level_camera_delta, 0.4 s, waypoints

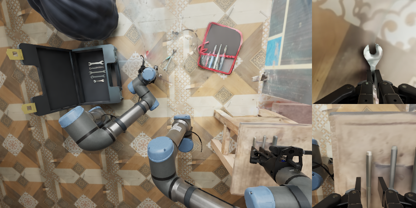R 361 620 -315, 0 100 0, 100 0 1, 26. L -140 1156 -3, 0 100 -1, 24 1 97, 6. Camera 1175, -11 97 -20, 99 12 0

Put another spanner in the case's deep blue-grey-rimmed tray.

R500500500500500500499 L500472500501499500494
